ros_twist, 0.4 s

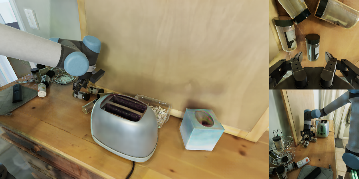R 484 -41 71, -5 37 -93, -99 -12 0, 60. Camera 35 -561 526, 75 34 -57, 44 -90 5

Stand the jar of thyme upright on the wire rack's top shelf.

twist: {linear: {x: 0.001, y: 0.000, z: -0.003}, angular: {x: 0.00, y: 0.00, z: 0.00}}
gripper: {position: 0.060}
